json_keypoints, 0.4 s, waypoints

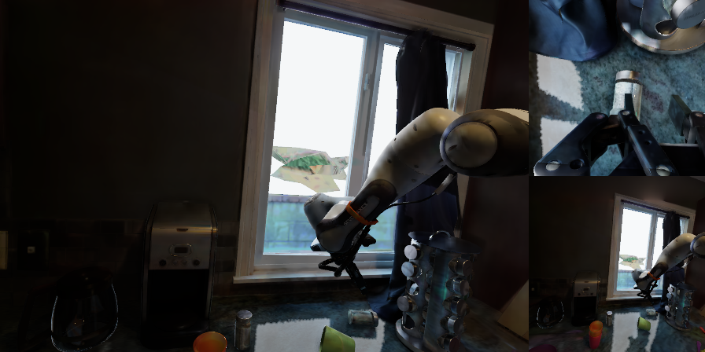R 576 -145 145, -23 -53 -82, -88 48 -6, 40. Camera 47 586 563, 85 -52 -10, -51 -85 8
{"arm": {"points": [604.2, -82.2, 243.5, 602.6, -159.5, 147.0, 550.0, -130.9, 143.6]}}

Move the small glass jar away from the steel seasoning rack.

{"arm": {"points": [613.8, -120.0, 203.7, 628.9, -200.2, 100.4, 537.1, -142.9, 99.2]}}
